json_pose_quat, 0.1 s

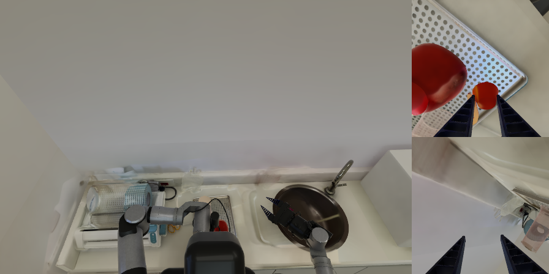R 448 -310 118, 77 61 -20, -61 60 -51, 50. L 299 19 54, 2 -2 -100, -69 72 -3, 32. Camera -86 -21 1191, 69 1 -72, -2 -100 -3
{"right": {"position": [0.448, -0.310, 0.118], "rotation": [0.633, -0.444, 0.634, 0.037], "gripper": 0.050}, "left": {"position": [0.299, 0.019, 0.054], "rotation": [0.005, -0.372, 0.928, -0.013], "gripper": 0.032}}

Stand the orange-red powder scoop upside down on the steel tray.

{"right": {"position": [0.449, -0.315, 0.115], "rotation": [0.628, -0.441, 0.640, 0.037]}, "left": {"position": [0.298, 0.019, 0.053], "rotation": [0.009, -0.367, 0.930, -0.006], "gripper": 0.000}}
